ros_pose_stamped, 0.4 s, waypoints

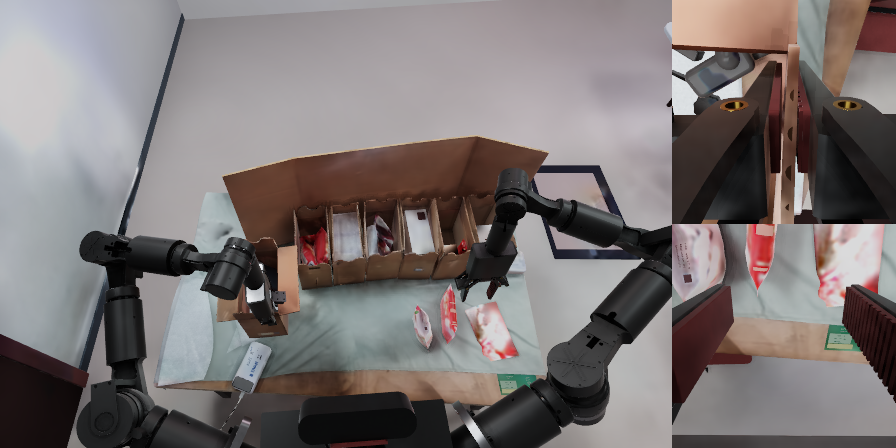R 314 -366 268, -11 -4 -99, 0 -100 4, 63. L 282 187 279, -3 -1 -100, -99 -10 3, 5. Camera -102 14 1300, 55 -1 -84, -6 -100 -3
right_pose: {position: {x: 0.3143, y: -0.3657, z: 0.2682}, orientation: {x: 0.998, y: 0.000, z: -0.053, w: 0.020}}
right_gripper: {position: 0.0631}
left_pose: {position: {x: 0.2818, y: 0.1870, z: 0.2793}, orientation: {x: 0.741, y: -0.671, z: -0.006, w: 0.013}}
left_gripper: {position: 0.0054}

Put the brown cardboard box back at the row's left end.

right_pose: {position: {x: 0.3142, y: -0.3656, z: 0.2680}, orientation: {x: 0.998, y: -0.001, z: -0.053, w: 0.020}}
right_gripper: {position: 0.0639}
left_pose: {position: {x: 0.3976, y: 0.1935, z: 0.2059}, orientation: {x: 0.748, y: -0.663, z: -0.009, w: 0.015}}
left_gripper: {position: 0.0000}
